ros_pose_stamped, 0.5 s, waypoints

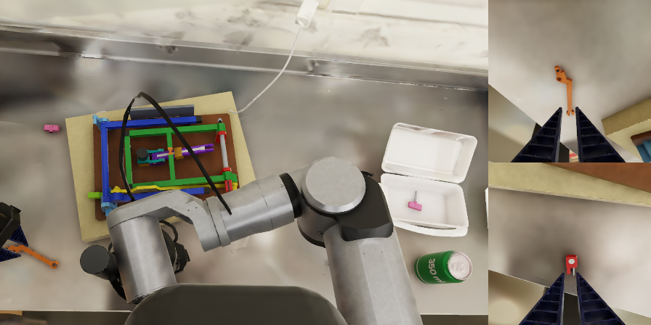R 191 62 49, 2 1 -100, 39 -92 0, 18. L 229 331 50, -9 -16 -98, 90 -44 0, 21. Camera 142 10 878, 32 -13 -94, 1 -99 14
right_pose: {position: {x: 0.1908, y: 0.0624, z: 0.0495}, orientation: {x: -0.980, y: -0.201, z: -0.009, w: 0.002}}
right_gripper: {position: 0.0179}
left_pose: {position: {x: 0.2287, y: 0.3310, z: 0.0499}, orientation: {x: 0.846, y: 0.525, z: -0.080, w: 0.047}}
left_gripper: {position: 0.0205}

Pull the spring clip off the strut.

right_pose: {position: {x: 0.1907, y: 0.0624, z: 0.0495}, orientation: {x: -0.980, y: -0.201, z: -0.009, w: 0.001}}
right_gripper: {position: 0.0193}
left_pose: {position: {x: 0.2303, y: 0.3331, z: 0.0488}, orientation: {x: 0.846, y: 0.526, z: -0.077, w: 0.047}}
left_gripper: {position: 0.0207}
